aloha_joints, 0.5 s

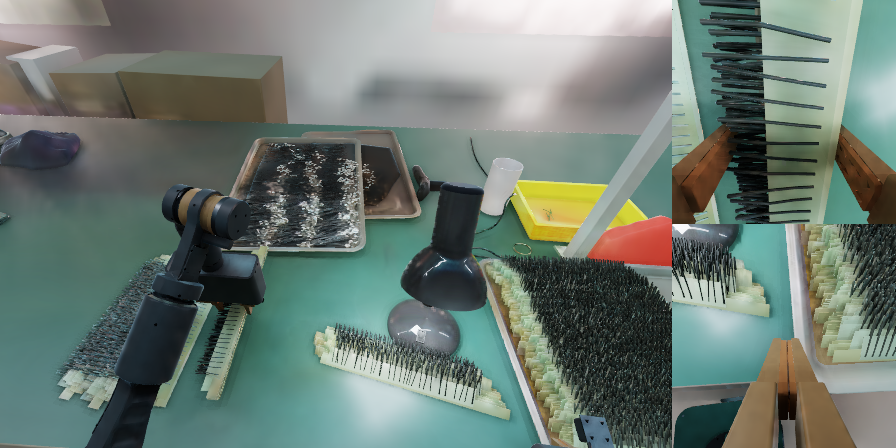R joints 131 -102 32 140 -42 -131 -149, 397 -297 88, 61 -8 -79, -12 -99 1, 0. L joints -152 -124 107 -86 23 120 -15, 638 192 48, 14 -2 -99, -9 -100 1, 48. Base. Camera 266 0 573, 77 -1 -64, 0 -100 1
[-2.646, -2.166, 1.875, -1.496, 0.403, 2.089, -0.259, 0.67, 2.284, -1.782, 0.557, 2.436, -0.732, -2.290, -2.597, 0.00, 0.000, 0.000, 0.000]

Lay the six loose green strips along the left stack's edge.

[-2.658, -2.137, 1.845, -1.497, 0.380, 2.105, -0.229, 0.58, 2.284, -1.782, 0.557, 2.436, -0.732, -2.290, -2.597, 0.00, 0.000, 0.000, 0.000]
